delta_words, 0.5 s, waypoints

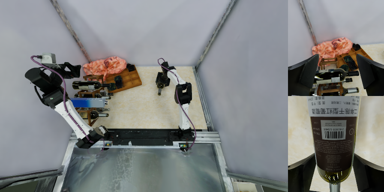R 147 908 615, -12 95 28, 95 19 -24, 75. L -426 467 454, 10 0 99, 99 -1 -10, 86. Camera 973, -2 88 47, 100 2 0

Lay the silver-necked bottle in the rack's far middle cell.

R left 46 up 64 near 29 tipnear 10 cw 11 tipleft 18 close 41 L right 0 tipaway 0 open 1
